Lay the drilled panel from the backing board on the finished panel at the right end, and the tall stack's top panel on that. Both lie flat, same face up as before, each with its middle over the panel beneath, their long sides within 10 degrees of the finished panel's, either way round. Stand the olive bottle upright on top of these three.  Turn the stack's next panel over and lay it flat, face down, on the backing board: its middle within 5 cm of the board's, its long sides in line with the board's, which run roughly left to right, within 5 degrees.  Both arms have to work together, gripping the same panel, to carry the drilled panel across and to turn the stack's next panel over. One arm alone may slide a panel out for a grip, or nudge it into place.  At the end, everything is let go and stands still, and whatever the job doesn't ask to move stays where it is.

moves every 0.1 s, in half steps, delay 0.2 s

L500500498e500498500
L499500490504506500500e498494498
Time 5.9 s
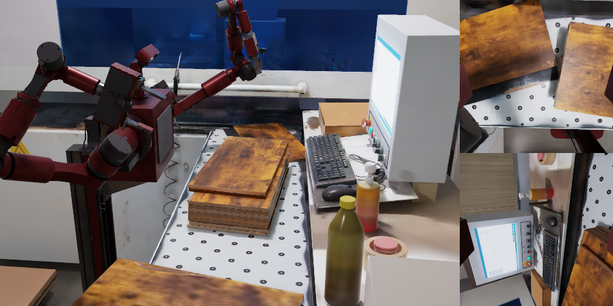C520 R455590576591540493460592504092e355608529 L534603797531595499493502400092e512599836

L498500482506514497500e496490498
L498500476508518497500e494486499
L497502470512522499500e492480497
L497504466514526499500e490476497
L496508460514530499500e488474497
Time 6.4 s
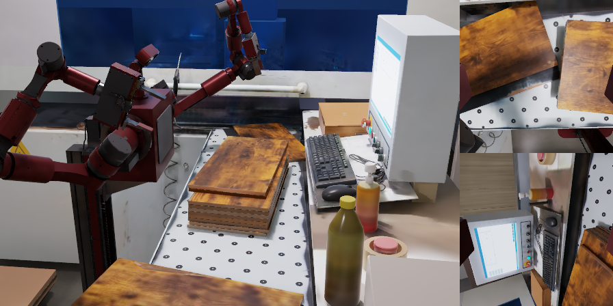C520 R455590576591540493460592504092e355608529 L534603793532595501484506402092e511597836

L498512458516532498500e486472497
L498516456520536500500e483468496
L498522456520538502500e482466496
L496528458520540504500e480464496
L496534460521540506500e477462494
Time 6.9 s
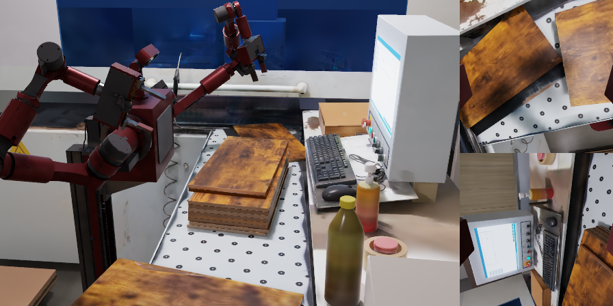C520 R455590576591540493460592504092e355608529 L534607783533594506455521413092e508590835

L498540462521540508500e477462492
L499546468521542510500e477462492
L497550474519542512500e475462492
L498556480520540516500e475462492
L497558486516538517500e473462491
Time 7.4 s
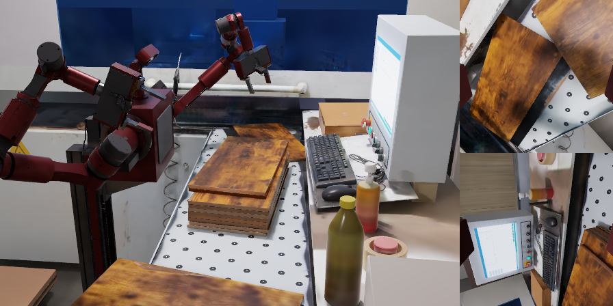C520 R455590576591540493460592504092e355608529 L534618773529595512424531443092e502580834

L497560492514536517500e473464495
L498560498512536519500e473466493
L498562504508534519500e471466493
L499560508506530518500e473468495
L497558514504528518500e473470495
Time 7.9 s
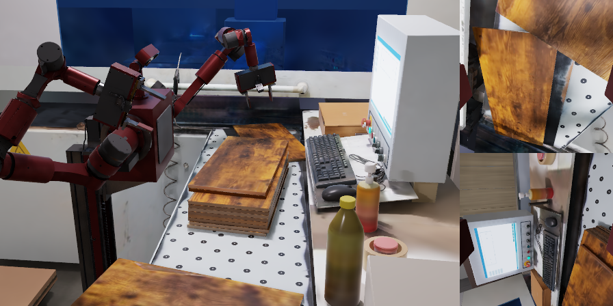C520 R455590576591540493460592504092e355608529 L534634771518597516405522478092e495571832

L498556518500526516500e474472497
L498550520497522514500e474474497
L498548524497520514500e475476494
L500544524495518513500e478478496
L500538524493516509500e478480498
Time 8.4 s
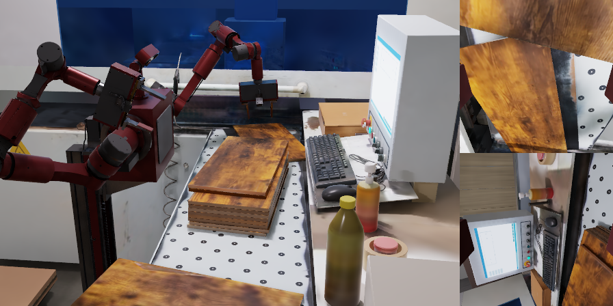C520 R455590576591540493460592504092e355608529 L534649776507599513400507503092e488564831

L498536524491514507500e478480500
L498530524490512505500e480482498
L500526522492510505500e484484498
L502522520494508503500e488488497
L502518518494508501500e486488499
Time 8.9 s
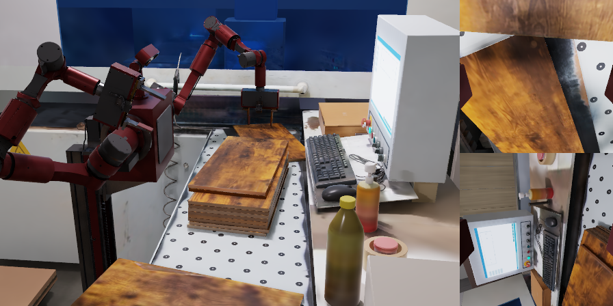C520 R455590576591540493460592504092e355608529 L534659783501600506402500517092e483559831

L502514516494506501500e488490499
L499510512496504500500e490492499
L499508508e492494499
L500504504498502500500e496496498
Le496498498
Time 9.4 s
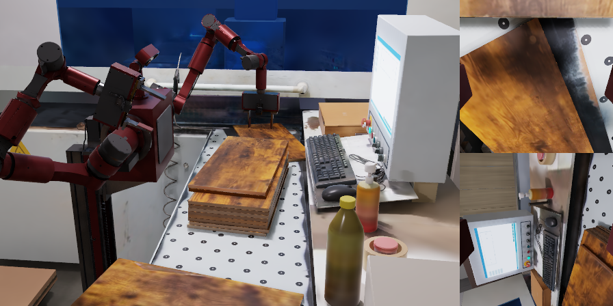C520 R455590576591540493460592504092e355608529 L535664787500600501403500523092e480557830

hold
hold
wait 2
L498508498
L498514496
L495532492
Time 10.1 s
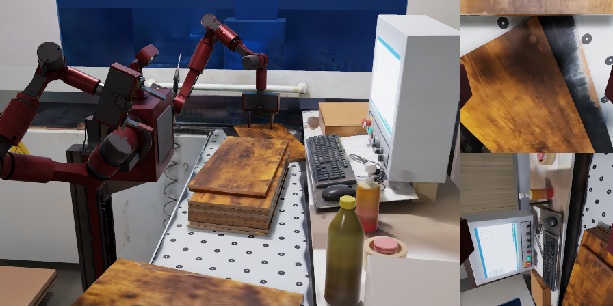C520 R455590576591540493460592504092e355608529 L535664787500600500403500524092e480556830

L495548490
L495552488
L493552489
L490532479
L491514469
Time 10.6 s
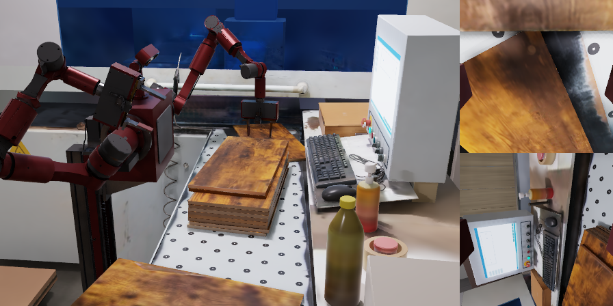C520 R455590576591540493460592504092e355608529 L534674785500600500403501524092e484558827

L488506461500498500500
L486502457
L489500467
L492500479
L497494494
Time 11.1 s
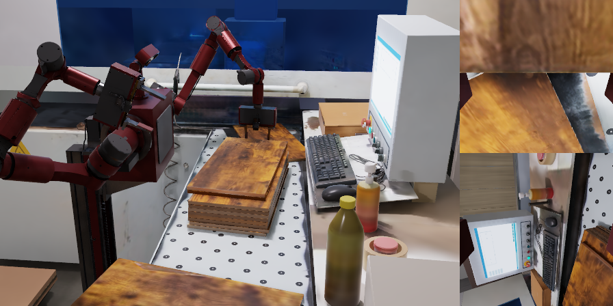C520 R455590576591540493460592504092e355608529 L531678777500600500403500523092e486557821

L501488508
L503474526500500498487
L506462540500502496487
L518468563503512486475
L524476582507520473478
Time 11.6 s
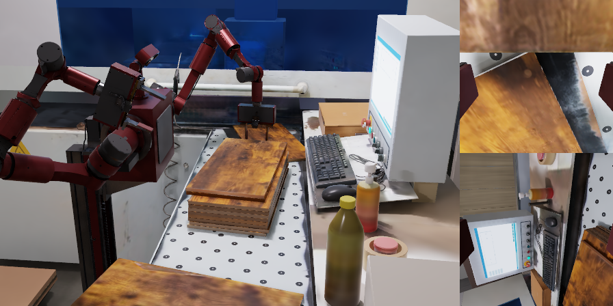C520 R455590576591540493460592504092e355608529 L531674778501600500403501523082e483556822

L527480588509522469472
L531480591507524467477
L529480588507524467474
L526480582507522469479
L523484568506520475483
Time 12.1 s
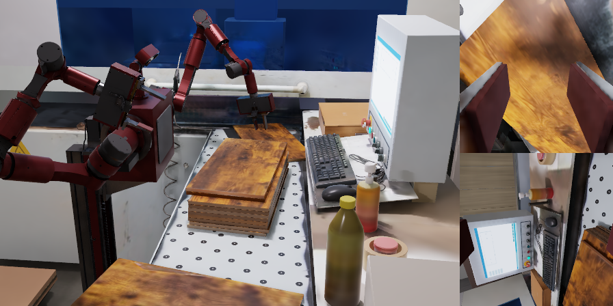C520 R455590576591540493460592504092e355608529 L538668801526596504412522542032e469552836

L520488556504516480487
L514490539503510486490
L506492523503508492494
L503498512
hold
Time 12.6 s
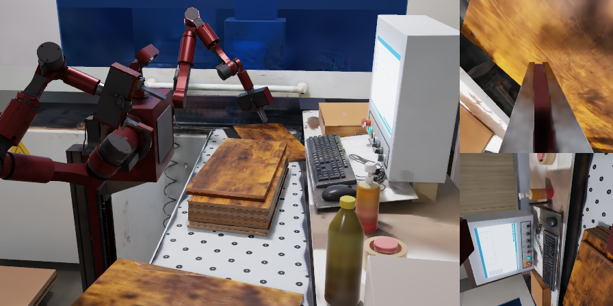C520 R455590576591540493460592504092e355608529 L543665816545589504425535556000e458551846

hold
hold
L505506508506502501500e509500493
L519524534524508504500e540504478
L538542561545518510500e578512458
L556554575562526514500e609524441
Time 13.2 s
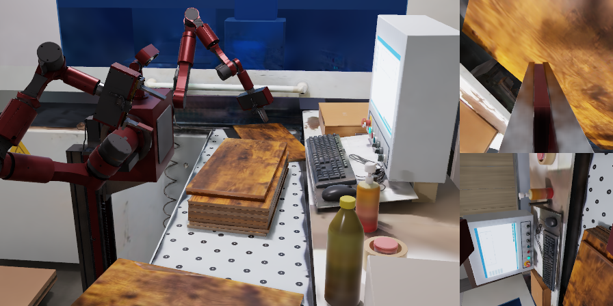C520 R455590576591540493460592504092e355608529 L544666819545589507427533560000e460552845

L572562575572534515500e632542429
L580562560574540517500e635560425
L580560534570540515500e626574429
L577558511559540512500e610578435
L560548496543532510500e580566450
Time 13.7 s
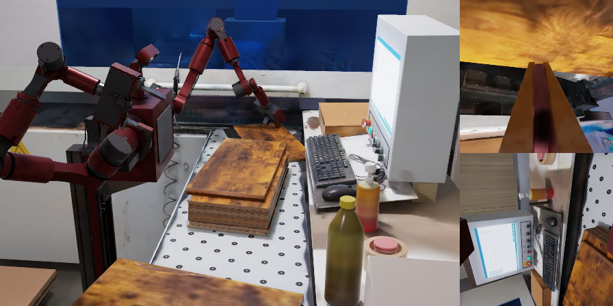C520 R455590576591540493460592504092e355608529 L562680836543577546447481583000e487561831

L533534493525520506500e547544469
L512514495508508503500e517516488
hold
hold
hold
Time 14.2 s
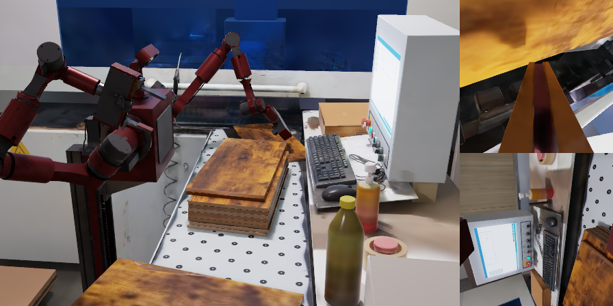C520 R455590576591540493460592504092e355608529 L573688836550566556466455583000e503573821

hold
R507500505496498498500 L505502506
R515498509494496497500 L509504513
R532494519485490493500 L517510528496502500500
R547492530479484490500 L526514540494504501500
R566490542470480485500 L533516547494504501500
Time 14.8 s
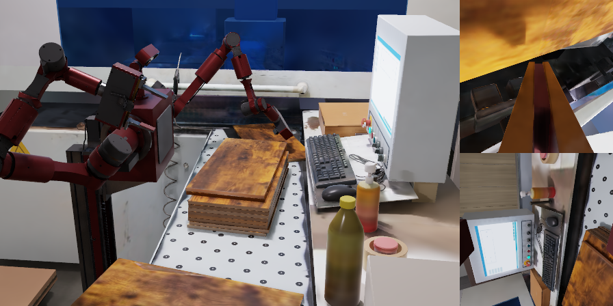C520 R457589578592538493462593500092e356606529 L575688838550566556467455583000e503574823

R579488551462476482500 L535518553494504501500
R590486558458470480500 L533520553492506501500
R598486561456468478500 L533520551492506501500
R594490559458470480500 L531518547494504501500
R586490554462474482500 L528518539496502502500
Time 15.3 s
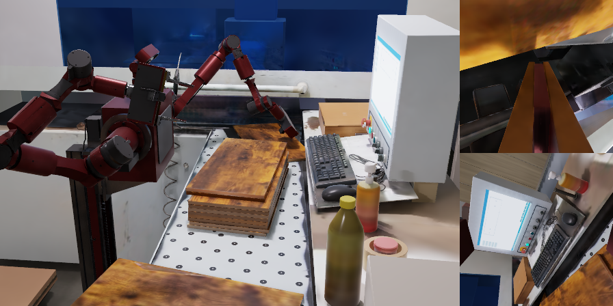C520 R478585591598521505483591462092e364598528 L584692851553569549471460587000e503579836

R586492558460474480500 L523522532
R587490564458472478500 L518524522
R579498565458474478500 L515522515
R569500564462476480500 L511518509
R560502562464478479500 L499512494500500502500
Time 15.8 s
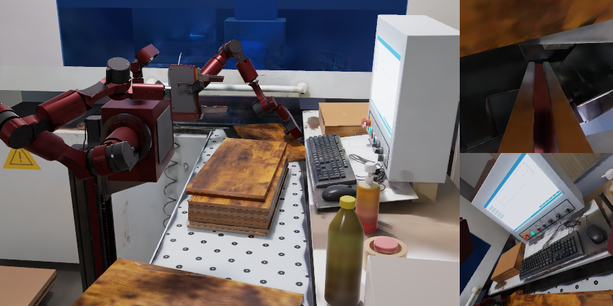C520 R501582607596506526514569429092e379584529 L591698860552571547473461588000e504585841

R552506561466480479500 L490504483502500504500
R546508564468480477500 L481500466507500507500
R545510568469480475500 L471500449509500511500
R541514572467480473500 L464500439509500513500
R538516577467480473500 L459502434512498515500
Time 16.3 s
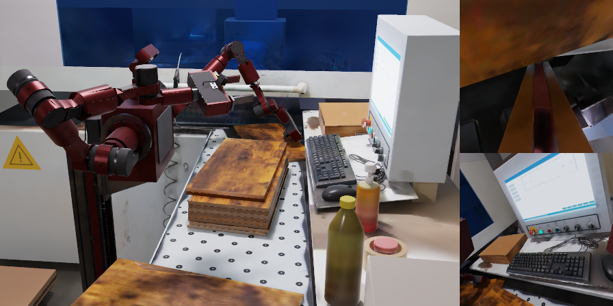C520 R516582624590497543541537417092e400573531 L588700856549571550474458587000e506584835

R532520585467480469500 L443502451510498517500
R529522590467480467500 L429502469506500520500
R521524594466480465500 L426502487502500520500
R516530599466480463500 L423502497500500520500
R511530591473482466500 L418500500500500520500
